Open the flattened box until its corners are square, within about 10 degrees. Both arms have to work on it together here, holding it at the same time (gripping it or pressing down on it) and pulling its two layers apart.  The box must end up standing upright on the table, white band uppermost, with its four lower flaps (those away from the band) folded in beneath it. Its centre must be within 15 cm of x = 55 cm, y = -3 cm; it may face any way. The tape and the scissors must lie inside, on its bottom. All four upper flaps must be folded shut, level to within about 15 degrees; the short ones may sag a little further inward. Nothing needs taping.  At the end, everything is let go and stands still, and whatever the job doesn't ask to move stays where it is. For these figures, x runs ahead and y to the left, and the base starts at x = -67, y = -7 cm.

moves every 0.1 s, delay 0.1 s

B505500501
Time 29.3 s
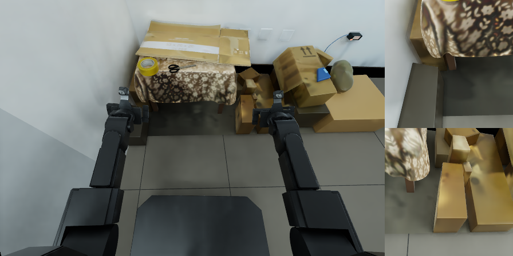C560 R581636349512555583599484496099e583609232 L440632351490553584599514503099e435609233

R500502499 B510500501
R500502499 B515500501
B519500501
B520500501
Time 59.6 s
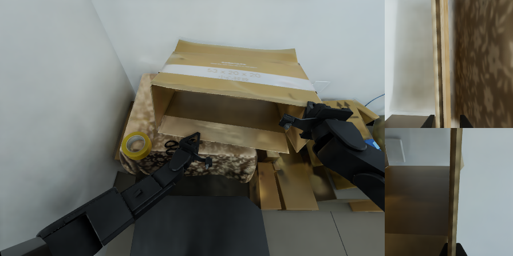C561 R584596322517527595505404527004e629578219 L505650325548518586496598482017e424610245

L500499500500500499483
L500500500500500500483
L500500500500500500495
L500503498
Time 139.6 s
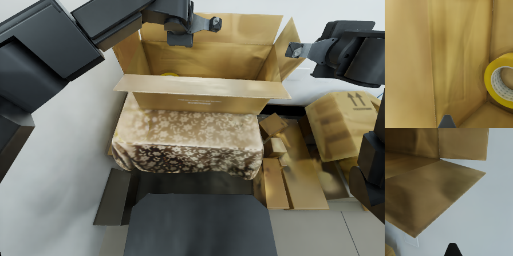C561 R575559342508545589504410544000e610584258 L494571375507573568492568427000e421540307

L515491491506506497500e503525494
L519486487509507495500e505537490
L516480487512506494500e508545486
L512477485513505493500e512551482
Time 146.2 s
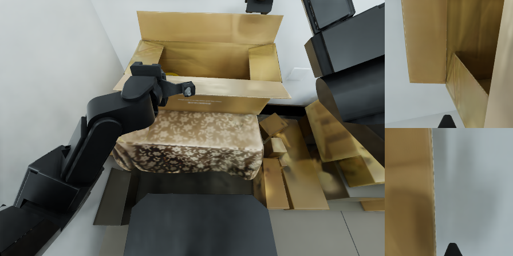C561 R546558399505561579506421561000e586550304 L478573335508527596501596473000e413593257

R498501523 L506514470502502502500
R499509517498502499500 L504518478502502502500
R499515518 L504522481505501501500
R498518517497502499500 L505537477500501503500
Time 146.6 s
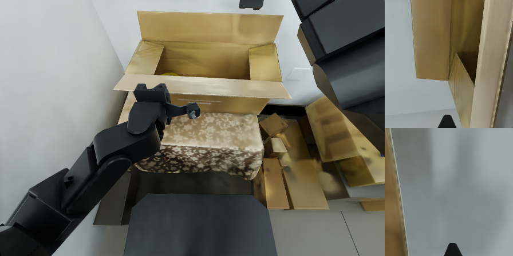C561 R543560407505561579506421561000e582544307 L481577327509519598502598481000e412596248

R498518509495501499500 L503545487498500504500
R499518503494501499500 L502545498498500503500
R501520500495502500500 L499549501497500504500
R501512486494501500500 L498538515496500505500
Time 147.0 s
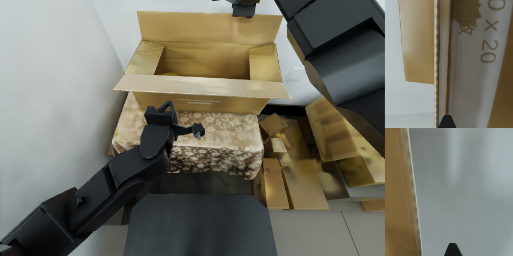C561 R541568410506566575507425565000e578543309 L484589322511516598503599484000e411597240

R500505472493500500500 L497526529495499505500
R498500469495500503500 L498513536497499503500
R501508471494500503500 L499490530
R501515473494500503500 L499476521497499501500
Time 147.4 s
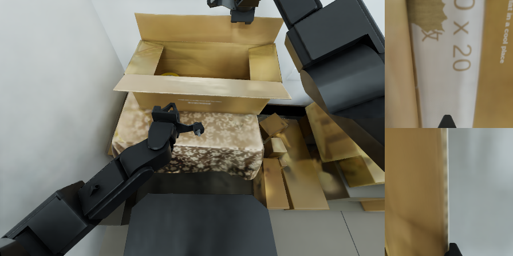C561 R539570400507572569506430571000e578549307 L484598330510522597498598478000e413597244

R504518473493500502500 L499462518498499500500
R506513481495500502500 L502461513503500498500
R507514488497501502500 L503464512501501498500
R507521488496502502500 L502471512496501500500
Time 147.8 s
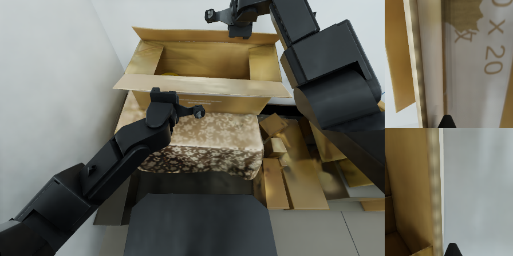C561 R537577390505578563506437577000e579559303 L484590336509528596497596472000e415596253

R507532484494502501500 L502458518499500500500
R508527488495501501500 L502465514
R507520495497501501500 L501473516500500499500
R509516500498502501500 L501479518495500500500
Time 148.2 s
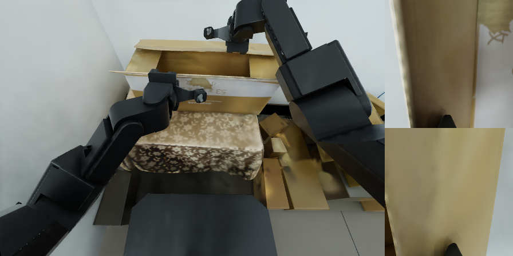C561 R536589385503582558507442581000e579565299 L485581340510535593495594465000e420594263

R515497500502502499500 L501478524496499499500
R520480498505502498500 L500485523496498499500
R522464499509501499500 L498497520494499501500
R516471501506501501500 L498498515496499501500
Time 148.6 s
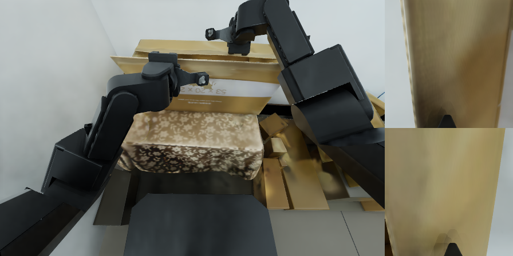C561 R538586384505579561506439579000e581566298 L486574347510540591496592460000e425592270

R515471500506501501500 L498498515496499501500
R517466499508501500500 L500498516494500500500
R521457499511501500500 L499496521494499500500
R524459495513502500500 L499500524492498501500
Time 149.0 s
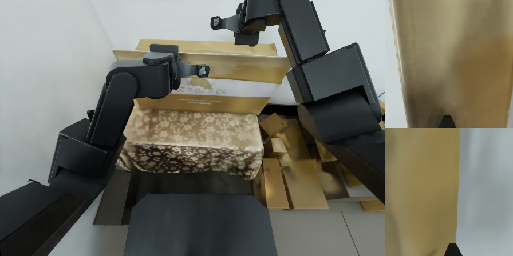C561 R541575383505573568506432573000e584566297 L486574351510546588495589454000e428591275

R525461490514502500500 L500506526489499501500
R523468488513501500500 L500507524490499500500
R524471487513501500500 L498510524489498501500
R526468485515502499500 L499514524487499502500
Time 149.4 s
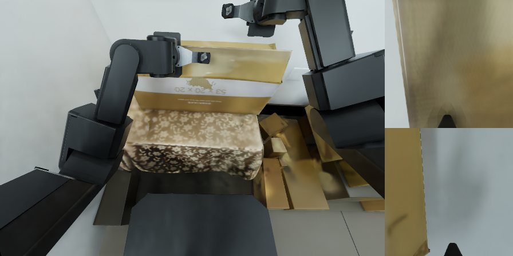C561 R548561378505559581505419559000e592567292 L487576359508559581494581442000e433587282

R525471486513502499500 L500511523489499501500
R525480480511501499500 L499519519489499501500
R527486474511502499500 L499529517487499501500
R530490469510502498500 L499535516485499501500
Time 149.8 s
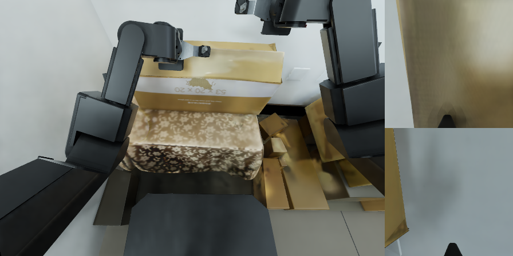C561 R554555370506545589504411545000e600570285 L487583367507570571494572430000e436583288

R527492473506501499500 L500531511488500501500e495487510
R526490478504502500500 L499527507492500501500e491489507
R520492484 L491504499502500503500
R516495487502501499500 L481483492510498502500
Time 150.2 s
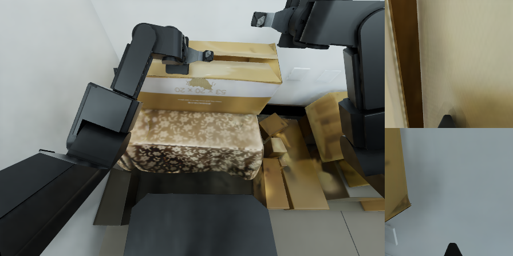C561 R561553361507540591504408540000e607573277 L491591369510576564494565424000e436581289

R513495490 L479473489514498502500
R514496491502502499500 L484475488512500501500
R512496493 L488478491510500501500
R510497496 L490486495506499501500
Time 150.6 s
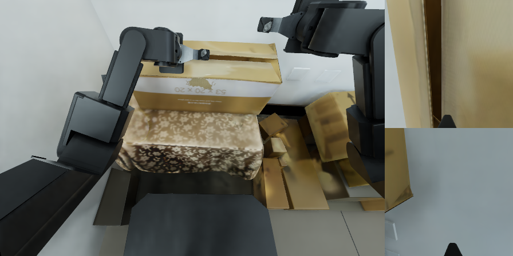C561 R562554357506539592503408539000e609574273 L487581365510565576495576436000e432583286

R511495498 L490491495505499502500
R511495497502502500500 L489492495505499501500
R511495497 L488491495505499502500
R512497497 L488492496504499502500
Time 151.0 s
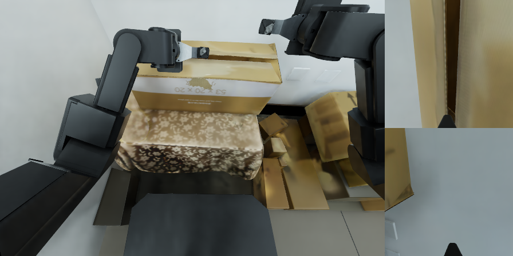C561 R563554356506538592504408538000e610575272 L487578363510560579495580440000e430583285

R511495498 L490493497504499502500
R512495498 L489494497504498502500
R510496498 L489495497503499502500
R511496498 L490494497503499502500
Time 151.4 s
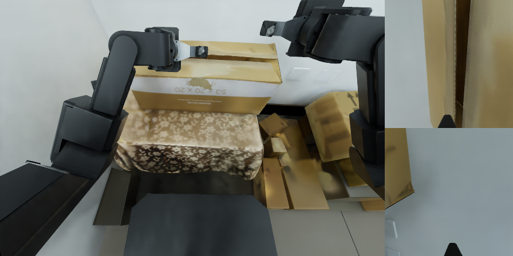C561 R563553355507538592504407537000e610575271 L486575362510556582496583444000e429584284

R510496498 L490496498
R509496499 L491499499
R508496500 L491501500
R508497500 L491502500
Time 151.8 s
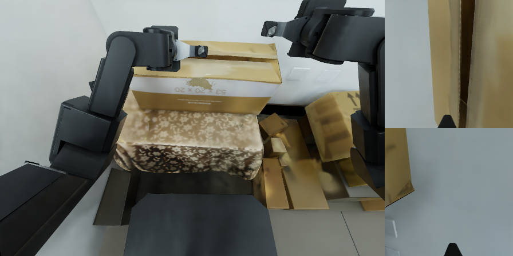C561 R564553355507537593504407537000e611575271 L486573361511555583496584445000e428584284

R508497500 L491502500
R507497500 L493501500
R503498500 L497499500
R501498500
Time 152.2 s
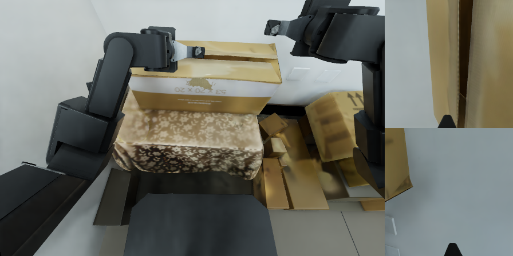C561 R565553355508537593504407537000e611575270 L484574362509555583495584445000e427584283

hold
hold
hold
hold
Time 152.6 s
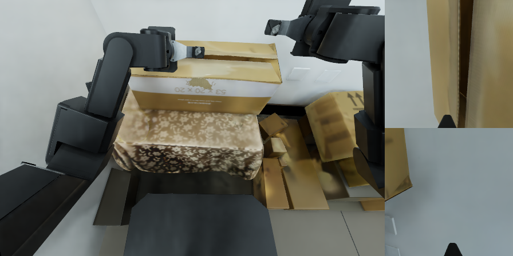C561 R566553355508537592504407537000e611575270 L483574362509555583495584446000e427584283

hold
hold
hold
hold
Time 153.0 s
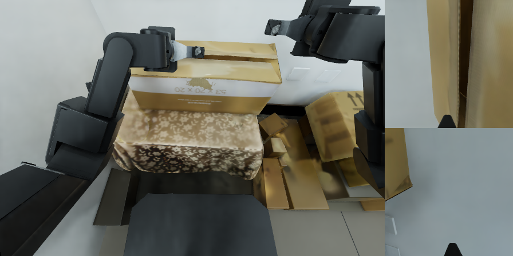C561 R566553355508537592504407537000e611575270 L483574362509555583495584446000e427584283

hold
hold
hold
hold
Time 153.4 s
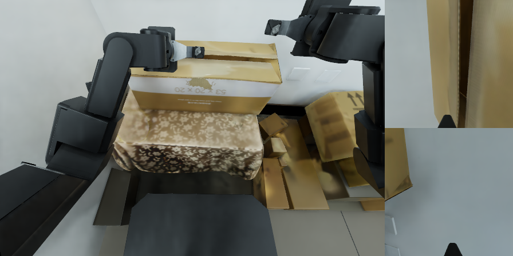C561 R566553355508537592504407537000e611575270 L483574362509555583495584446000e427584283

done
